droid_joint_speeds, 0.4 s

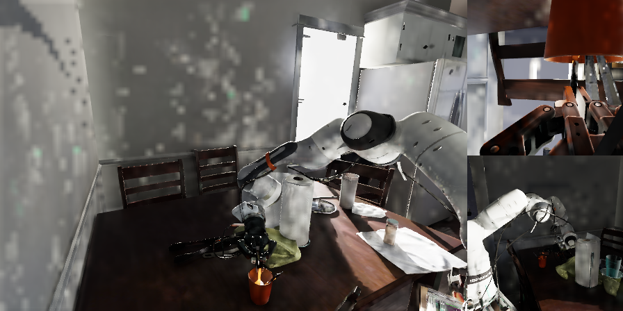R joints -37 58 31 -87 18 84 -142, 489 60 124, -58 74 -33, -78 -62 -1, 9. Camera 200 573 604, 59 -77 -23, -79 -61 1

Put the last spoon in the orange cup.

[0.02, -0.01, -0.02, 0.00, 0.02, 0.01, -0.01, 1.00]
